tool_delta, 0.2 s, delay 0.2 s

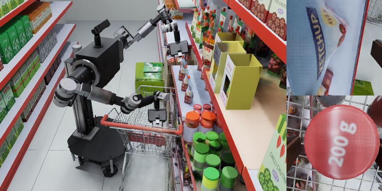R 114 1362 1524, 5 97 -23, -100 5 -2, 66. L 293 931 1824, 19 98 -4, -98 19 -6, 72. Camera 1090, 0 56 83, 100 0 0

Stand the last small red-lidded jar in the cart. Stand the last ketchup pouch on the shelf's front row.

R501500494500500500501 L500500496500500500502
